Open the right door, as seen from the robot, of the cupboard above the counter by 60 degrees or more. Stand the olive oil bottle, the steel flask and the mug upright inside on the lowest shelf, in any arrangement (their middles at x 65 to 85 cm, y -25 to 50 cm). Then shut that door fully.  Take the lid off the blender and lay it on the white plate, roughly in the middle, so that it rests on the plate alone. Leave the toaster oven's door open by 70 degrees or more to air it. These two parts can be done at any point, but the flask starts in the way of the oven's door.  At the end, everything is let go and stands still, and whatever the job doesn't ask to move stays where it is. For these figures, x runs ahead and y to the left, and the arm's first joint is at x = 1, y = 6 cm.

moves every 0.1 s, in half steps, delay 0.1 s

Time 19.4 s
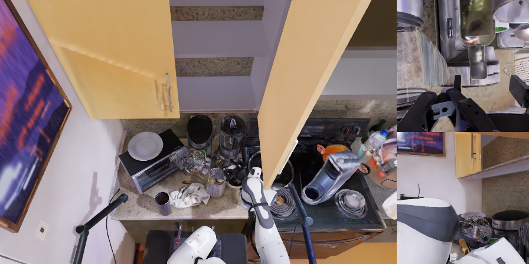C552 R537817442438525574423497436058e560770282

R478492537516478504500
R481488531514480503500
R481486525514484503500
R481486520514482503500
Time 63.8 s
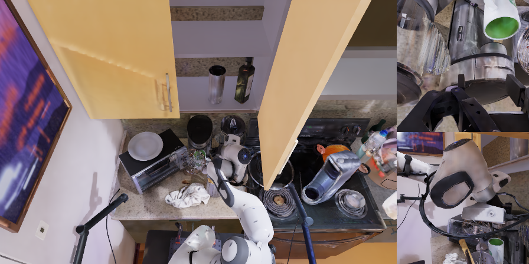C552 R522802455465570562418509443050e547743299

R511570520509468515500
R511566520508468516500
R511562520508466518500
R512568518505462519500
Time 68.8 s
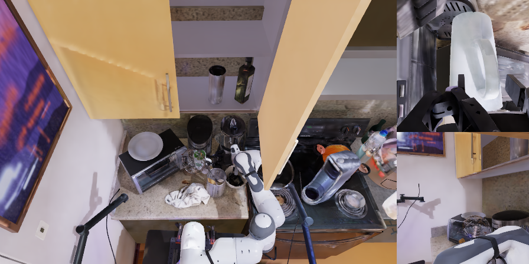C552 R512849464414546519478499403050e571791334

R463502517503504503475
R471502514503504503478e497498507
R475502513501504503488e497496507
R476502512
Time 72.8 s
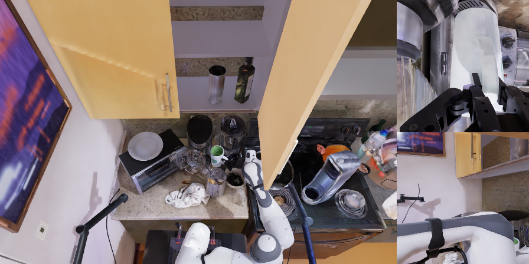C552 R536830456429546553441501419014e569777305

R517410464498546504490
R516404461499548502490
R512402460499548502490
R510400461500546500490
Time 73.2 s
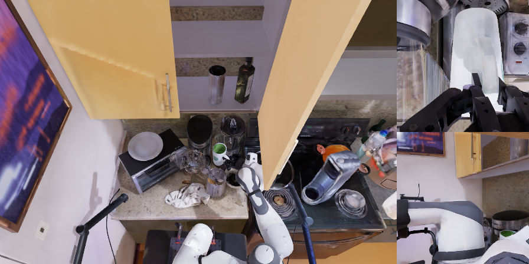C552 R537819452443545568424500436014e564768294

R506400459500544500490
R507420468502534501490
R509442478502522501490
R513458488501514503490
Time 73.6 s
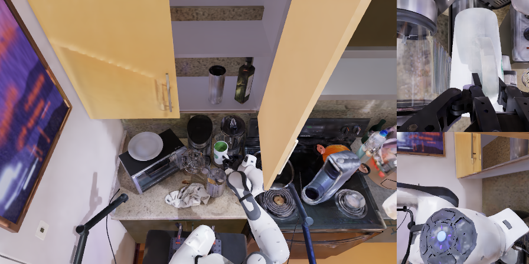C552 R536812448452547574416500446014e558762288

R517460496505510504490
R517456501507508505490
R517454501507508503490
R513458499507506503490
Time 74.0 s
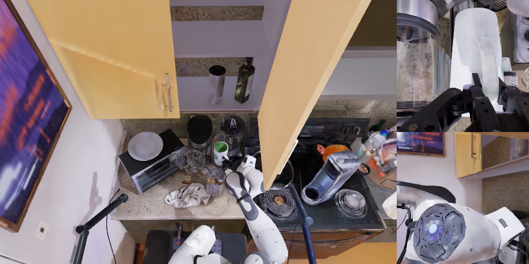C552 R537811448455547575414500449014e556760286

R510468498506504502490
R503480497
R499492497
R496498498
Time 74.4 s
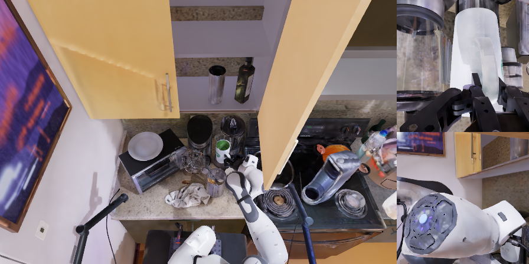C552 R538807448456545577413500450014e556760284

R494502500
R497504501
R500504500
R502504501
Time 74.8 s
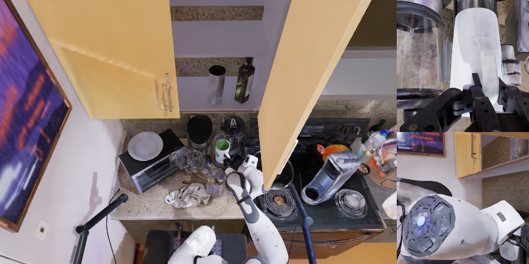C552 R537807448455545577413499450014e556761284

R502504501
R502504501
R502504501
R502504501
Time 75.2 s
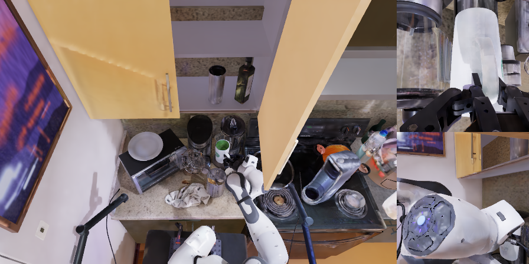C552 R537807448455545577414500450014e556761284

R502504501
R500500500500504500490
R498496499500506500490
R484468491500514500490
R470442483502520501490
R455412473500520500490
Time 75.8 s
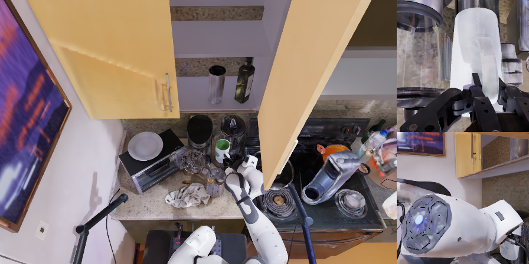C552 R535801447458543580411499454014e553759281

R446402463499518497490
R447404461497516497490
R449408462496514498490
R451414467496510498490
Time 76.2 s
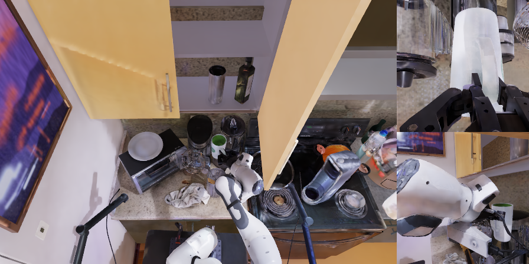C552 R528786443463542583409501459014e546755275

R450416469496506500490
R450414469
R450410469
R449396470497498503490
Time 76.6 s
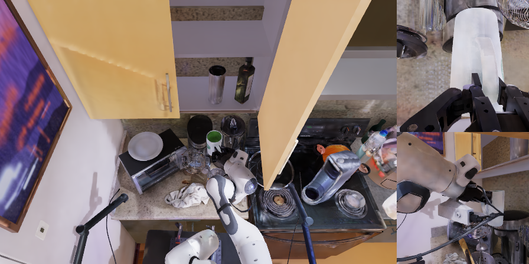C552 R520773438466543584408502462014e538751270

R451380471498496504490
R453366476498492504490
R458356481498490506490
R461354488498486506490
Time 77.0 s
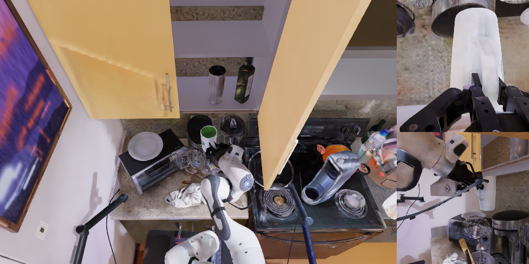C552 R513755434464543583409502459014e534751266

R466354494498484506490
R465352505498480506490e507464546
R465350512498478506490e512456561
R467350521497476503490
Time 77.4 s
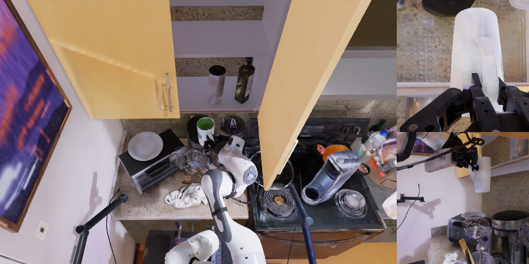C552 R510735431458541581411501454014e535750268

R471352529497474501490
R472360536497474501490
R475368539497474501490
R478380543497474501490
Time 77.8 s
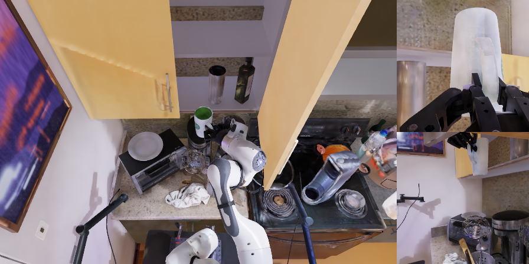C552 R507713432449541576417500444014e538745278

R481388546498476499490
R483420541498480499490
R482446534499486497490
R481470525499490497490
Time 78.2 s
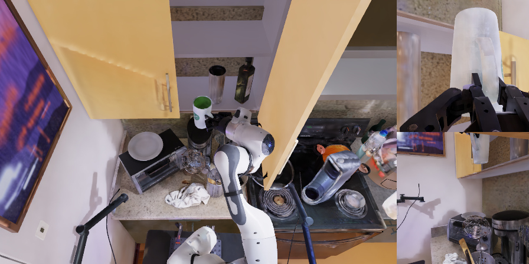C552 R508704435445541572420499439014e539741285

R482482518499492497490
R481486514500492500490
R481486514500492500490
R486488514500494500490
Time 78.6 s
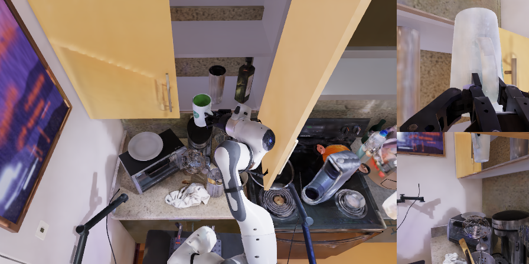C552 R506702436443542571422500438014e538739288

R488490513
R494494508
R498498504
hold
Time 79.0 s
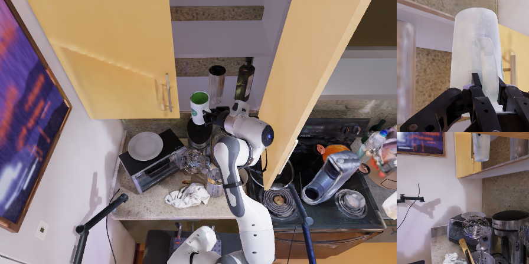C552 R505701438443543570422500437014e537738290

R504502495
R502502494
R500502494
R499502493
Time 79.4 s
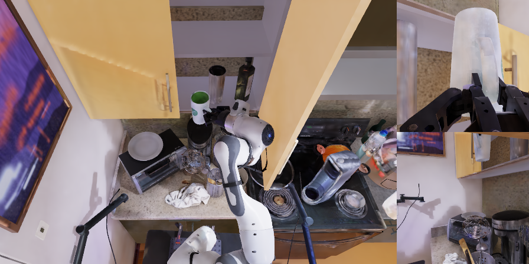C552 R506701438443542570422500437014e537737290

R498502495
R498502495
R497502497
R496504498
R496504498
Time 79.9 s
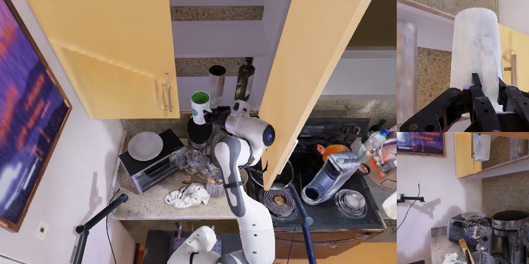C552 R506701437443542570422500437014e538738290

R496504498
R496502498
hold
hold
hold
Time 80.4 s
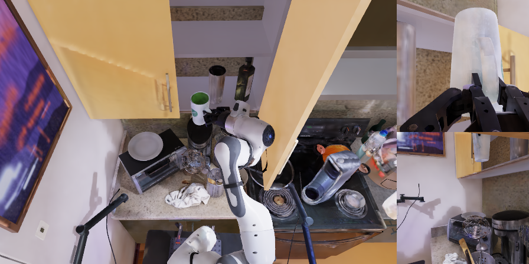C552 R505701437442542570423500436014e538738291

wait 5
R491482522504496502490
R482464543507492505490
R475466572507492505490
R477472597505494504490
R480484611
R480488617501502498490
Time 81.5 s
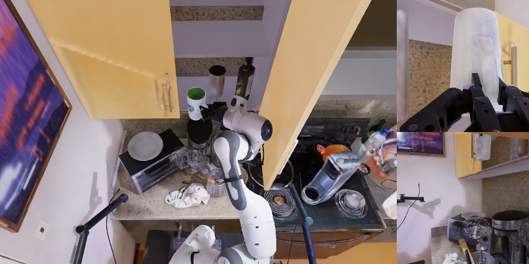C552 R500699446438539568426499433014e539736298

R478488616501506498490
R478486612502508496490
R476486611500510496490
R476486611500512496490
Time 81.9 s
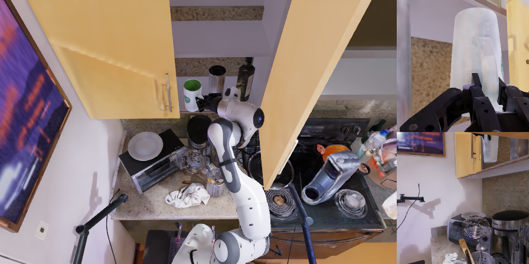C552 R495700462439539569424498435014e535731310

R480486600500512496490
R485492583500512496490
R491500568500512494490
R500506548500510496490
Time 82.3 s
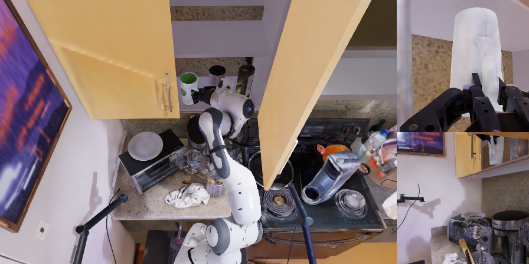C552 R491702472443541571422499438014e530728318

R505512535500506496490
R510506524
R511500515
R512498513
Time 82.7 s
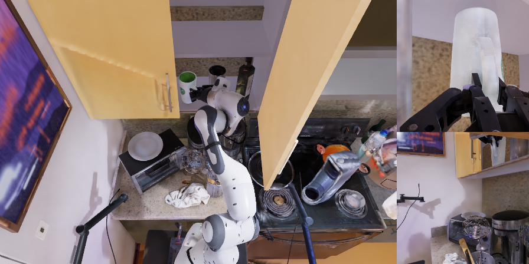C552 R490704475444542572421500439014e528727319

R510498513
R510498513500502500519
R510498513500502500519
R509498510501502498519
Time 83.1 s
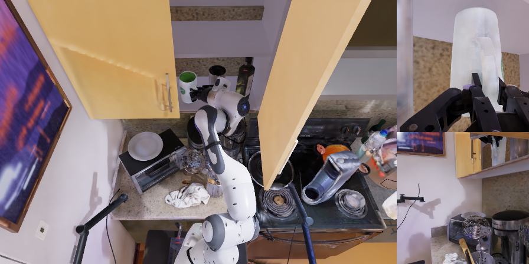C552 R491703475444541572421499439022e528727319

R505506509499502497511
R502510505
R499512502
R500510500
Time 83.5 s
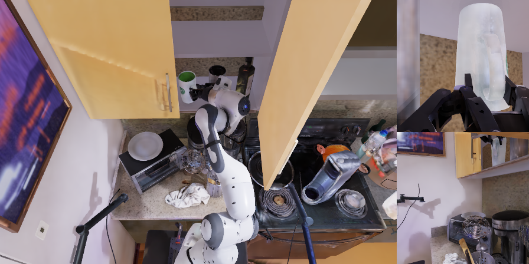C552 R491703476445541573420500440033e527727320

R501506498
R503504497
R502502496
R502502496
R502502496
R512502481
R522502468
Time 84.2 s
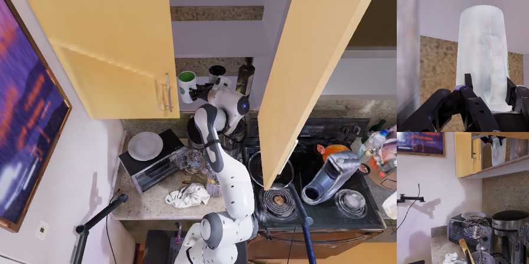C552 R492703477446541573420500440033e527726320

R538502444
R546502424
R550504417500498500500
R535508430
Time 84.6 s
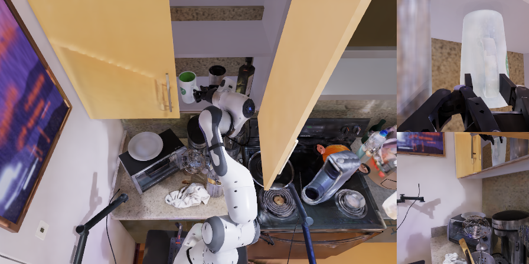C552 R499702470446541573419499441033e529727315

R527510435503500499500
R519512443
R515514448
R515512454503502499500
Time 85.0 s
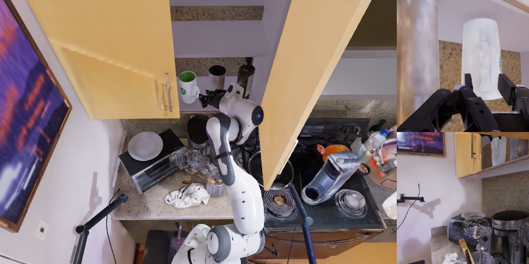C552 R504701463446539574419499441033e533730308

R510512459
R509510463
R507510468
R506508470
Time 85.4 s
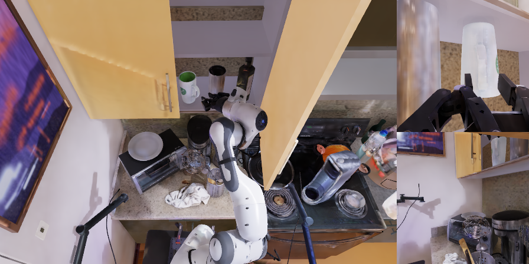C552 R506701460445538574419499441033e534731305

R506508470
R505508472502504496500
R502510475
R499510480
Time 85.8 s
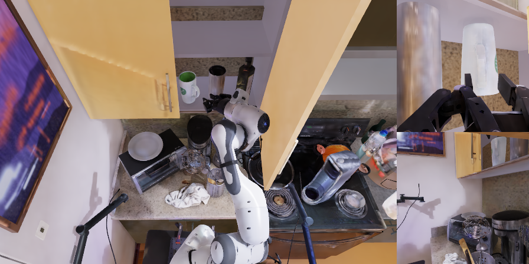C552 R508701457446538575419499442033e535732303

R498510484
R496508488
R496508490
R496508490
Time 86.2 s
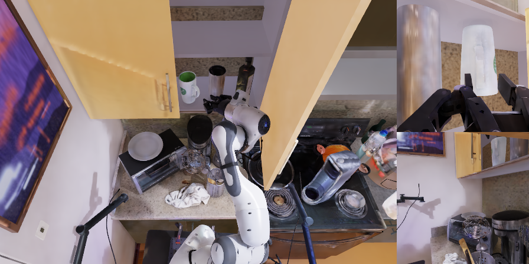C552 R508702457446538575419500442033e535732301

R498506490
R499502493
hold
hold
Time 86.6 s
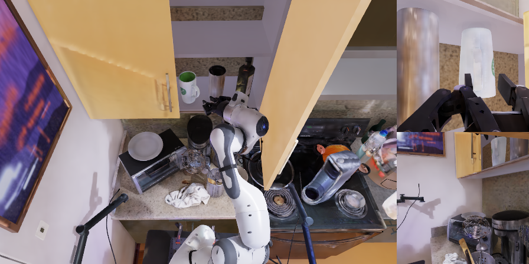C552 R507702455447539576418500443033e536733300

hold
hold
hold
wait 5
R505502489500502500467
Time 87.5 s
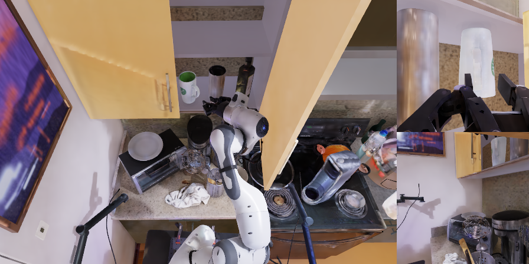C552 R507702455447538576418500443032e536733299

R508504475501504498467
R517508449502510496470
R523512423502514494479
R526516405503516493488
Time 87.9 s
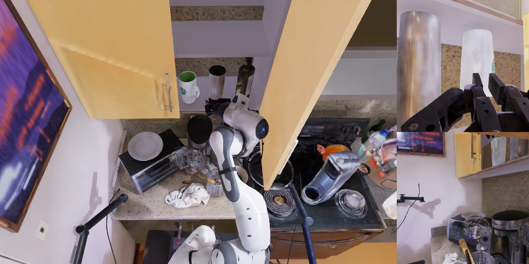C552 R509703451451539578416502446003e534734294

R528518395503516493500
R527522392503516493500
R525522393503516493500
R525524393503516493500
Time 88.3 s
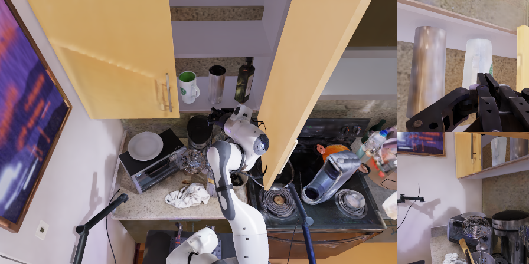C552 R514704437461541582411506455000e531738281

R526524396500516494500
R526526396500514494500
R527526397497514492500
R528528395494512493500
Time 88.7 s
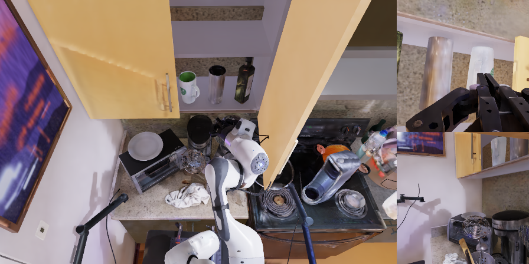C552 R520705422471541586407511464000e526745267

R529528393492512492500
R531526394492512494500
R531526394490510494500
R532526396490510494500
